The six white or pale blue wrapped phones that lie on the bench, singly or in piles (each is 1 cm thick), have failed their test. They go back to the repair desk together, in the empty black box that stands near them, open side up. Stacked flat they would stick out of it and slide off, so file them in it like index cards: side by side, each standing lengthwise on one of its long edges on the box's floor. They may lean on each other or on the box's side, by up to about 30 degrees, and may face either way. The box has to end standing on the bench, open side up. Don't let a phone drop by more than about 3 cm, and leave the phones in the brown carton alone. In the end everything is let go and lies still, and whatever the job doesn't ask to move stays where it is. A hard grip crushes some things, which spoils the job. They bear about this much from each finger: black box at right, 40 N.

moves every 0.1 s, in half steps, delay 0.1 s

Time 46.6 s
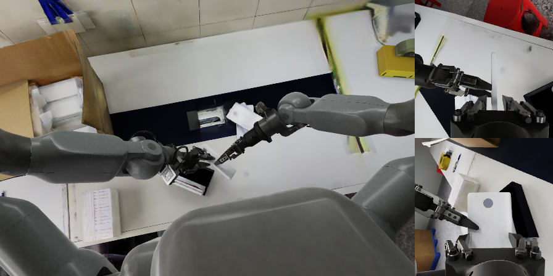C573 R506723293427554458532582548072e619619291 L504718293563577513442557441030e395599272

L500498500500500500470
L500498500500500500470
L500500500500498500480
L500500498498498500491
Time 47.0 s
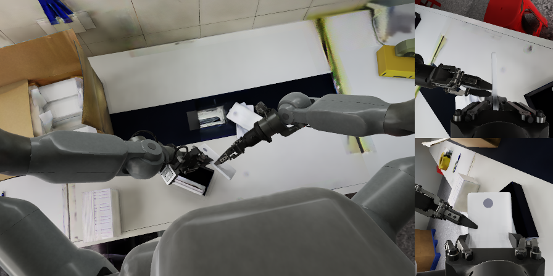C573 R506723293427554458532582548072e619619291 L504718293563577513442557441010e395599272

L500500498498500500491
L500500498500500500491
hold
R500500500500500500518
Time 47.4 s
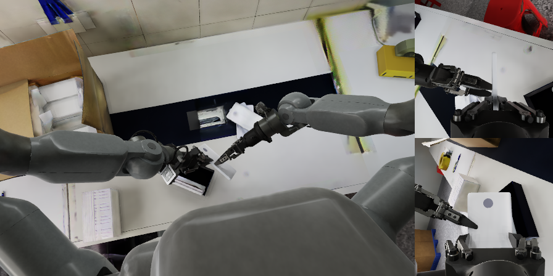C573 R506723293427553458532582548072e619619291 L504718293563577513443557441010e395599272

R500500500500500500518
R503498503500500500515
R507494504500500500505e485472511
R513488507e485462509
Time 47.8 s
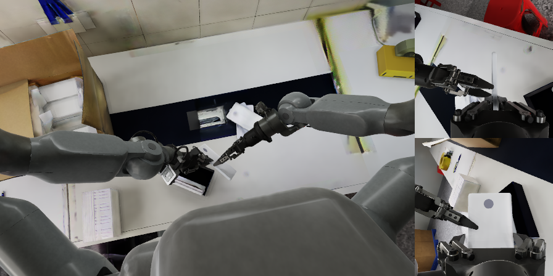C573 R506723293426553458532582548089e619618291 L504718293563577513443557441010e395599272

R518486509
R516480510
R516478510
R511486507e493472502
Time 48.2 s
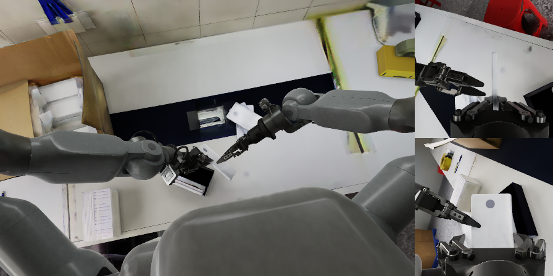C573 R509719295427553458532582548089e618613291 L504718293563577513443557441010e395599272

R504496501e488478507
R503502497
hold
hold
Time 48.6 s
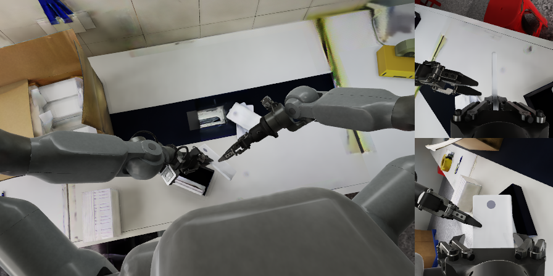C573 R510718295427553458532582548089e617610291 L504718293563577513443557441010e395599272

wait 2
R505512503503500497500e500500502
R516540518511498488500e497504503
R533576541524496479500e496510507
R548600565536496472500e494514509
R562612590545496466500e493516511
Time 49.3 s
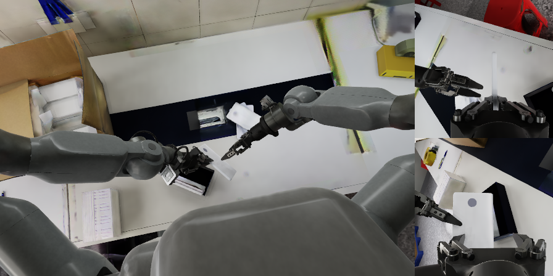C573 R515729301434566464540571558089e616611292 L504718293563577513443557441010e395599272

R570608610550496463500e493518511
R569594628552498463500e491520512
R568574634553498468500e491522512
R561554630550498471500e491520510
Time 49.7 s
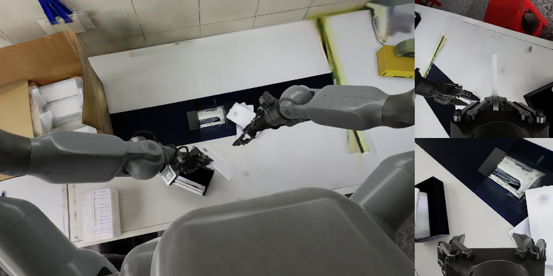C573 R529750325455589492552533579089e615615294 L504718293563577513443557441010e395599272

R550534613543500478500e494518509
R534518589533500483500e494514507
R522508555519500490500e497510505
R507504522507500498500e498506501
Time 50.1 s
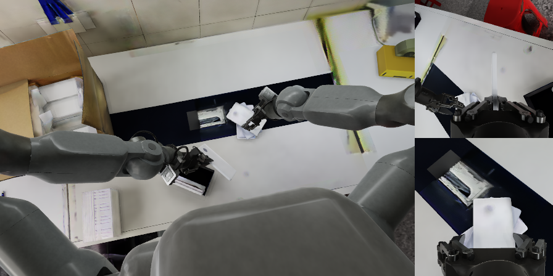C573 R539756346469594518555502584089e614617296 L504718293563577513443557441010e395599272

R502502509
hold
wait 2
L465528502486488505491e482516489
L390590487459460517491e450550469
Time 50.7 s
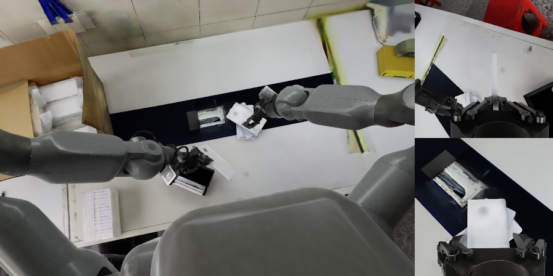C573 R540756348470593519555500584089e614618296 L502719292561578512443554438010e392601270

L335634457435440523491e428574449
L360612443442450519491e442562453
L436552468473476508491e473528477
L486510497496494501491
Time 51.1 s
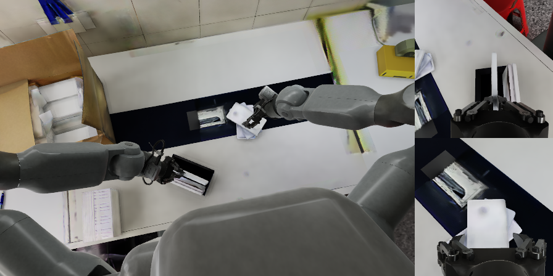C573 R540756348470593519555500584089e614618296 L478739284549587501463522410010e384610264

hold
hold
hold
R498510500 L500510500
R496520499500498500500 L500522500
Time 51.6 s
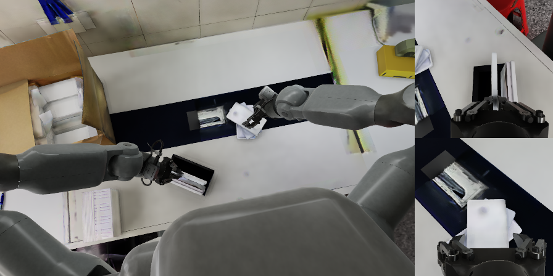C573 R539757348470593520555500584089e613618296 L478739285550587501463522410010e383611264

R499522498 L500530498
R500518498 L500530498
R500514498 L500528498
R500514498 L499528498
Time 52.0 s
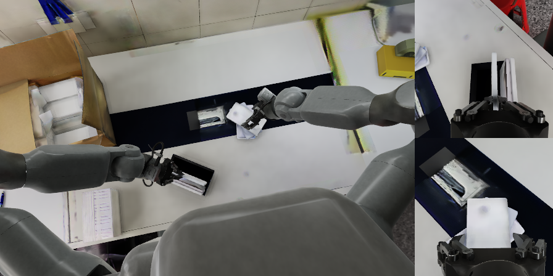C573 R539760348470593519554500584089e612620298 L478744285550587501464522410010e384614266

R500508498 L499518498
R500506500 L499518498
R500506502 L500520498
R502508500 L500520498
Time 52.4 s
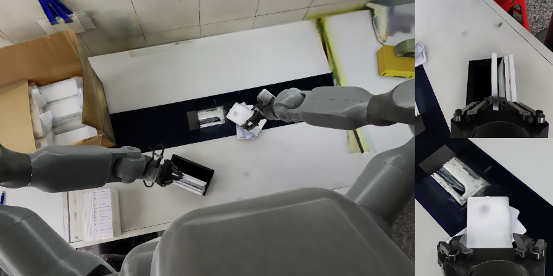C573 R539762348470593519554500584089e611621298 L477749284549587501464522410010e385617267

R502504500500500498470 L500516498
R502502500500500498470 L500514498
R500500498500500500478 L501508496500502500514
R500500498500500500488 L500504498500502500506
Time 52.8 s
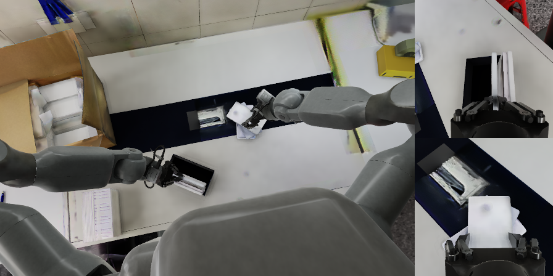C573 R539762348470593519554500584072e611621299 L477751284549587501463522410010e385619268

R500500498500500500488
R500498500500500500488 L500500500
R502488500 L499490498
R502478500 L498480493
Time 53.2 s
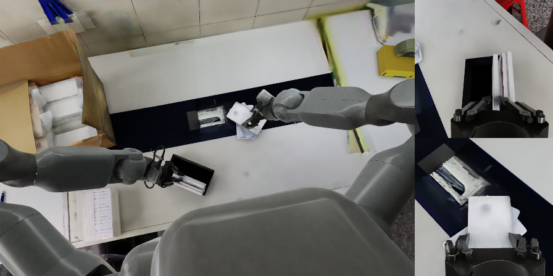C573 R539762347470594519554500584072e611620298 L478751284550587501463522410016e385618268

R500470502 L496474491
R497470503e503476495 L494476490
R499470504e501474496 L494476490500500502515
R499470504 L494476490500500502515
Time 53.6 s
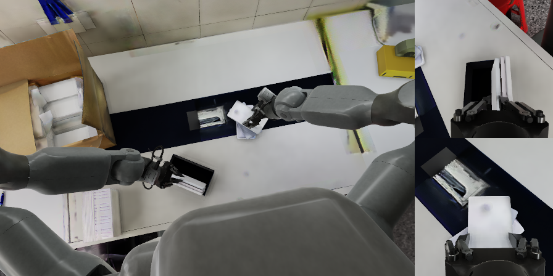C573 R539758347470594519554500584072e612618297 L477747282550587501463522410017e384616266

R497478503 L498484493498500500511
R498490501 L497494495
L499500498
hold
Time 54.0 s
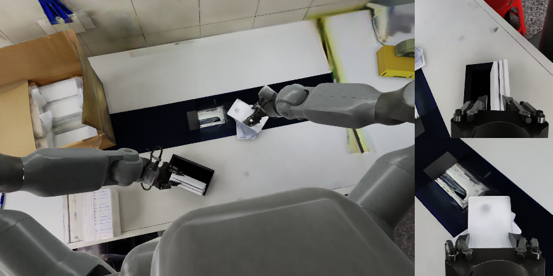C573 R539755348470593519554500584072e613616296 L477744281550587500462522410030e383613265

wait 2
L534468512513512491500e505488503
L614396524536542470500e516464510
L672336505550566455500e527444517
L643354480540558463500e525450514
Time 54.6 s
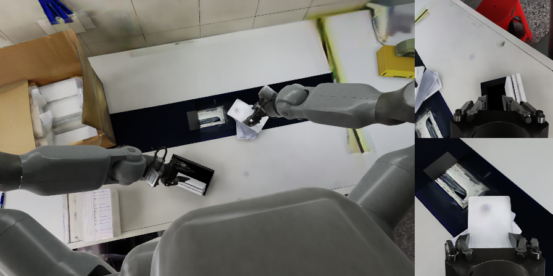C573 R539754348470593519554500584072e613616296 L495726284565576503448547429030e385609265

L563430478516528483500e513474505
L514484493503508497500
hold
hold
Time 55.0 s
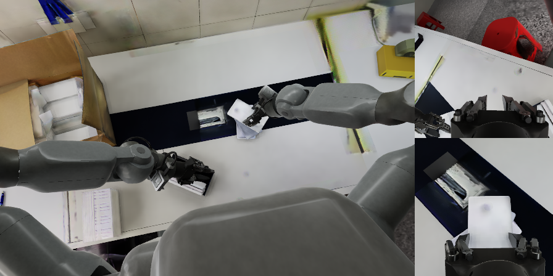C573 R539754348470593519554500584072e613616296 L503718281571571500444556439030e387604267

hold
R483506451485506509490e513510491
R440506333449516531490e542536463
R386470219411526559490e573560427
R421470303439520540490e555544445
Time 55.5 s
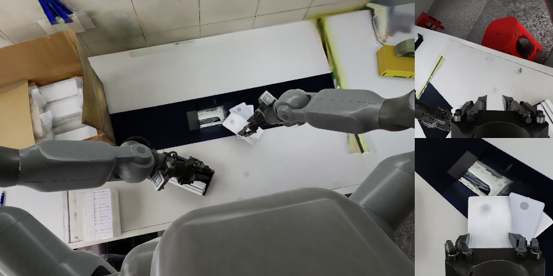C573 R530753326457590499558528577072e617619292 L503718281571571500444556439030e387604267

R417416325438522544490e556538431
R399356325428528558490e560536416
R417364354440522551490e552528422
R474442448474512520490e524512461
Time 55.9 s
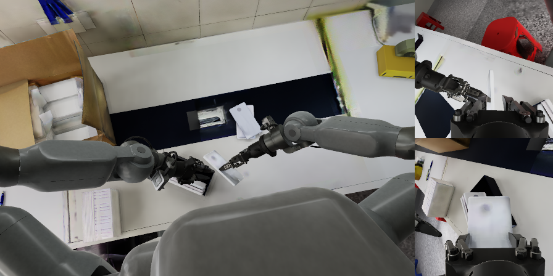C573 R511733288426561470548578541072e628627279 L503718281571571500443556439030e387604267

R496486493495504505490
hold
hold
hold
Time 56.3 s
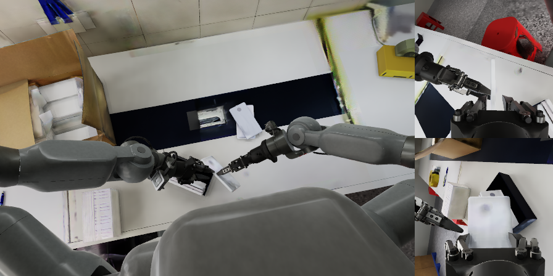C573 R509729285422555470545582535072e631628275 L503718281571571500443556439030e387604267

hold
R493492494
R490484491
R486478490
R485478494
R485478492e497484505
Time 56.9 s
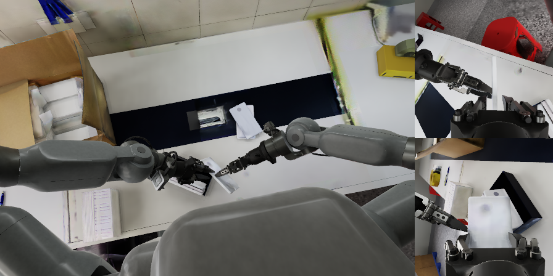C573 R507726283422555469545583534072e631627274 L503718281571571500443556439030e387604267

R485478492e496482507
R491486496
R496494501
hold
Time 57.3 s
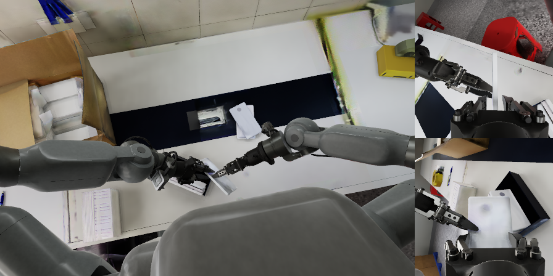C573 R505722281422555469544583535072e631625274 L503718281571571500443556439030e387604267

hold
L500500500500500500470
L500498500500500500470
L500498500500500500480
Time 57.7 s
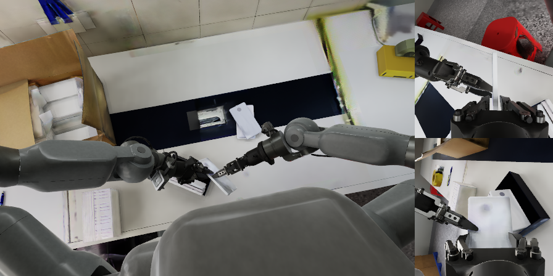C573 R505723281422555469544583535072e631625275 L503718281570571500443556439015e387604267

L502498500500500500491
L502500499500500500491
L502500499500500500491
R500500500500500500518
R500500500500500500518
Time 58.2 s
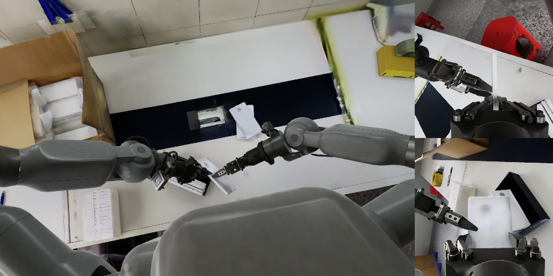C573 R505723282422555469544583535073e631625275 L503718282570571500443556440010e387604267

R504496501500500500515
R506494501500500500505
R513488505e504484493
R517482504e508480485
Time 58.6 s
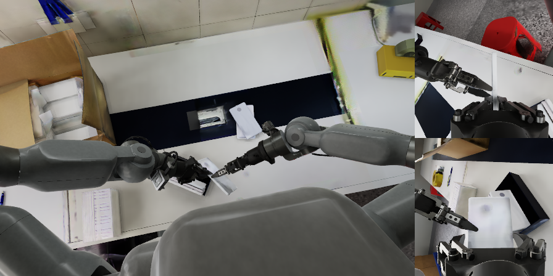C573 R506722282422555469544583534089e632625274 L503718281570571500443556440010e387604267

R518476509
R515474508
R509484506
R503494503
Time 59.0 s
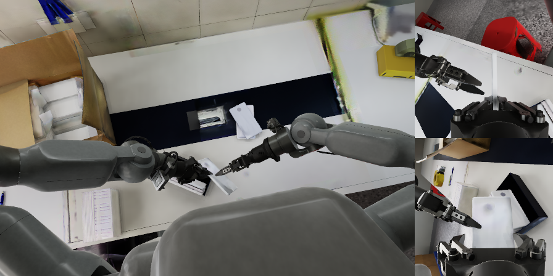C573 R509717283422555469545583534089e633622270 L503718281570571500443556440010e387604267

hold
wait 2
R502510507503500497500e497498505
R509540529507502487500e485492527
R521580559515504473500e468484556
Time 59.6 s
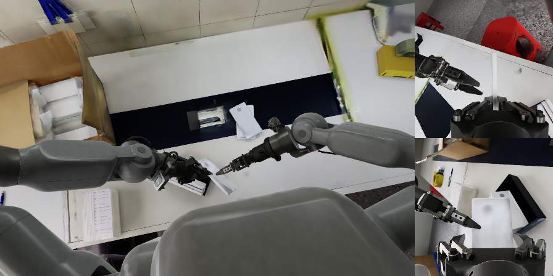C573 R509719284423557471546581536089e633622271 L503718281570571500443556440010e387604267

R536612589522506460500e449478580
R550624613526506453500e433474595
R565626636532506446500e417470603
R574614650537506443500e405468602
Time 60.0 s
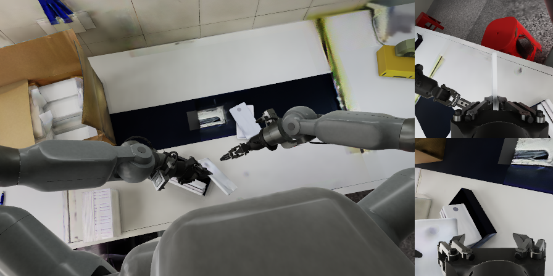C573 R518741305441580487569558544089e623618285 L503718281570571500443556440010e387604267

R579590655539506444500e397468594
R576562653537506449500e398470580
R565534638535504457500e406476563
R547514608529504466500e424482547
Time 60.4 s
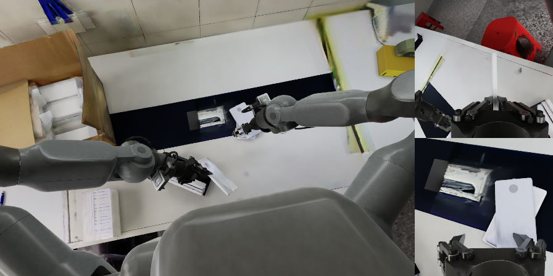C573 R534758336474596513586516548089e606613301 L503718281570571500443556440010e387604267

R527504566517502480500e450490529
R508502527506500491500e476496513
R504502507
hold
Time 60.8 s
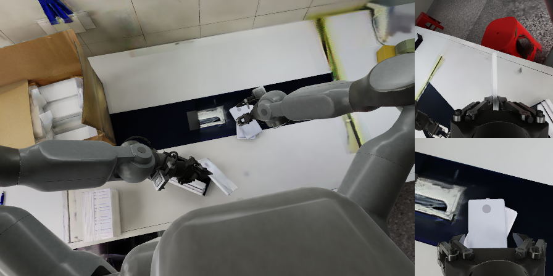C573 R539759348487596524588500548089e597610307 L503718281570571500443556440010e387604267

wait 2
L470528520493484511491e493512496
L404590546474452531491e479540486
L347632543454432546491e466560477
L364610518457442539491e472552479
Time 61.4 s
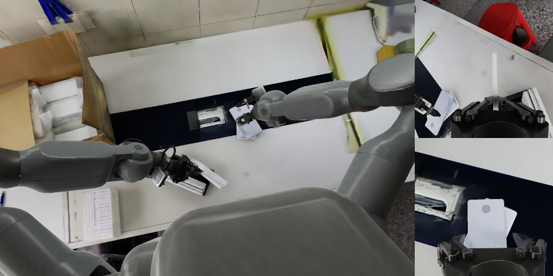C573 R539759348487596524588500548089e597610307 L491729286558581503451538422010e385608266

L439546506482474516491e486524488
L488508505497494503491
L499498504
hold
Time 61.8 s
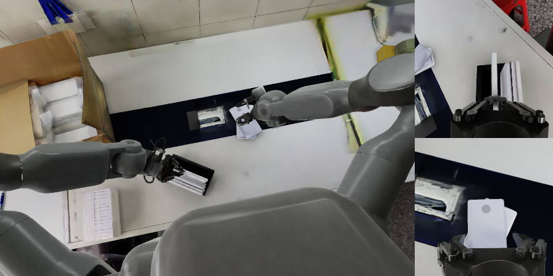C573 R539759348487596524588500548089e597610307 L479739287548588502463522410010e382614264

hold
hold
R499510498 L500510502
R497522497500498500500 L500522502
R497522497 L500530500
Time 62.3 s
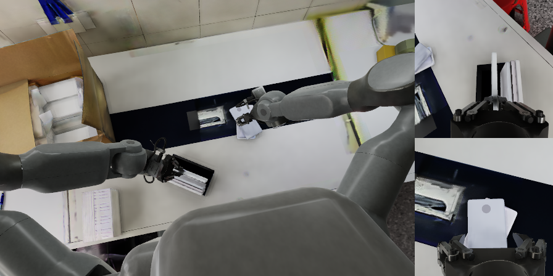C573 R539760348487596524588500548089e596611307 L479740287547588502463522410010e383614264

R497516497 L498530500
R496512499 L499530498
R498512500 L499530498
R500508502 L499520498
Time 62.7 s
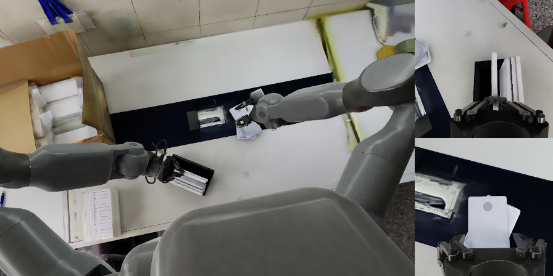C573 R539763347487596524588500548089e595613308 L479746287548588502463522410010e384618266

R498506501 L497518497
R498506501 L498520500
R498506501 L499520498
R500504502500498500470 L499516498
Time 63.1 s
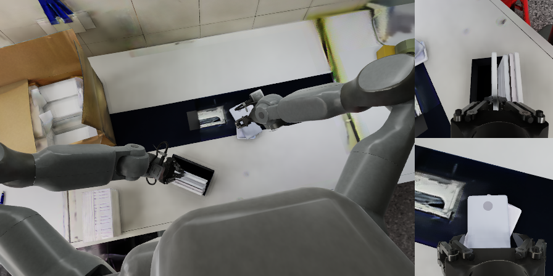C573 R539765347487596524588500548089e595614309 L479749287547588502463522409010e384620267

R498500501500498500470 L499514498
R500500500500500500478 L499510498500502500514
R500500500502500500488 L499506498500502500506
R500500500502500500488
